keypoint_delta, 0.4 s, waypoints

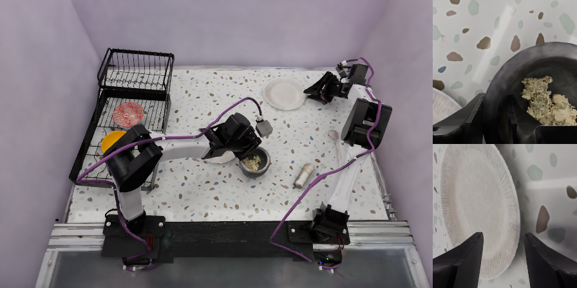R 401 904 756, -55 54 64, 65 76 -8, 38. L 129 860 457, 69 64 33, 44 -1 -90, 19. Camera 942, 1 87 49, 100 -1 0

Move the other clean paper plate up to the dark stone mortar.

R486510504502503498496497497 L500500500492500517508500483
